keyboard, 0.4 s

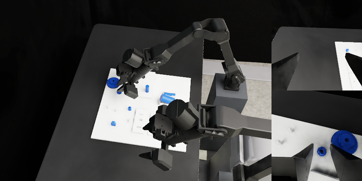R -70 1048 843, -66 75 -6, -8 0 100, 31. L 29 812 445, -77 63 11, 13 -2 99, 86. Camera 1096, 0 79 62, 100 0 0

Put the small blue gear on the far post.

R> d1 f14 w2
